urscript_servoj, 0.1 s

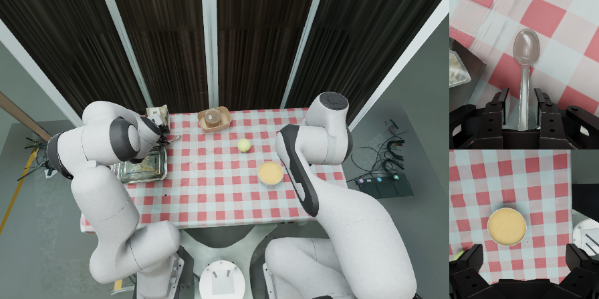R joints 0 -41 -1 -153 1 113 44, 335 -251 323, 2 2 -100, -100 1 -2, 85. L joints 27 30 -18 -129 -41 163 64, 556 316 23, 23 -30 -93, -85 -53 -4, 26. Camera -95 -7 1160, 47 2 -88, 4 -100 0
servoj([-0.0005, -0.7177, -0.0138, -2.6647, 0.0121, 1.9678, 0.7767]) # right
rq_move(0) # right
servoj([0.4676, 0.5158, -0.3058, -2.2491, -0.7204, 2.8401, 1.1202]) # left
rq_move(178) # left

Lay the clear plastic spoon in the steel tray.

rq_move(254) # left
